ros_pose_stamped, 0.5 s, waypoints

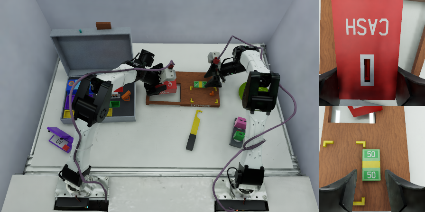R 486 -212 70, 2 87 -50, 100 -2 1, 47. L 465 23 50, 24 -58 -78, -97 -14 -20, 72. Camera -166 6 976, 49 0 -87, 1 -100 0
right_pose: {position: {x: 0.4860, y: -0.2122, z: 0.0702}, orientation: {x: -0.617, y: -0.607, z: -0.361, w: 0.347}}
right_gripper: {position: 0.0471}
left_pose: {position: {x: 0.4651, y: 0.0230, z: 0.0496}, orientation: {x: 0.691, y: -0.641, z: 0.304, w: 0.139}}
left_gripper: {position: 0.0721}

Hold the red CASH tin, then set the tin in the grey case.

right_pose: {position: {x: 0.4868, y: -0.2127, z: 0.0476}, orientation: {x: -0.619, y: -0.607, z: -0.357, w: 0.347}}
right_gripper: {position: 0.0482}
left_pose: {position: {x: 0.4651, y: 0.0230, z: 0.0496}, orientation: {x: 0.693, y: -0.640, z: 0.302, w: 0.140}}
left_gripper: {position: 0.0587}
